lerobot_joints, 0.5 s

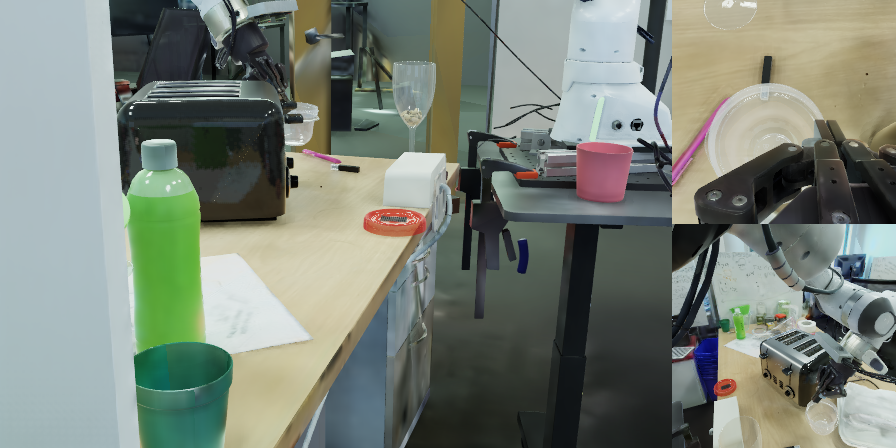R joints -18 49 16 -82 -5 95 17, 561 -28 126, -55 16 -82, 32 95 -3, 4. Camera 355 1415 344, 7 -95 -29, -100 -8 0
{"j1.pos": -17.7, "j2.pos": 48.7, "j3.pos": 15.9, "j4.pos": -81.7, "j5.pos": -4.6, "j6.pos": 95.0, "j7.pos": 16.6, "grip.pos": 4}

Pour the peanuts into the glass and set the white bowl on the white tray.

{"j1.pos": -15.5, "j2.pos": 60.6, "j3.pos": 15.2, "j4.pos": -66.8, "j5.pos": -4.5, "j6.pos": 88.2, "j7.pos": 17.5, "grip.pos": 0}
